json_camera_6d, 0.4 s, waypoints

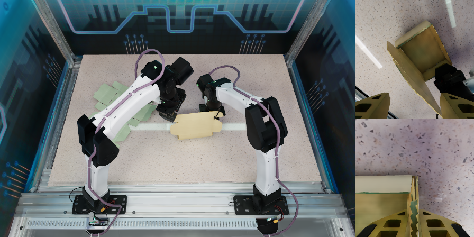R 141 4 1052, -1 46 89, 99 -10 6, 6. L -9 -29 867, 17 37 91, 42 -87 27, 49. Camera 946, 0 -50 -86
{"right": {"position": [0.141, 0.004, 1.052], "rotation": [-0.120, -0.881, 0.457, 0.993, -0.104, 0.061], "gripper": 0.006}, "left": {"position": [-0.009, -0.029, 0.867], "rotation": [-0.892, -0.335, 0.302, 0.418, -0.866, 0.275], "gripper": 0.049}}

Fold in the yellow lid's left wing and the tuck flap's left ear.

{"right": {"position": [0.141, 0.004, 1.052], "rotation": [-0.120, -0.881, 0.457, 0.993, -0.104, 0.061], "gripper": 0.000}, "left": {"position": [-0.020, -0.008, 0.898], "rotation": [-0.906, -0.362, 0.220, 0.423, -0.798, 0.429], "gripper": 0.050}}
